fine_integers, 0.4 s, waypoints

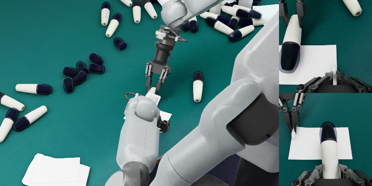R 475 -119 41, -12 57 -81, 98 20 0, 29. L 364 -34 15, 11 -58 -81, -98 -20 1, 9. Camera -189 830 1262, 42 -55 -73, -80 -60 0
47467,-11885,4125,-16460,-20267,-5334,2909,36366,-3416,1498,20665,-16773,6632,858

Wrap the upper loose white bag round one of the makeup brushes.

47258,-12120,3440,-16442,-20259,-5319,0,36405,-3514,1517,20669,-16761,6654,0
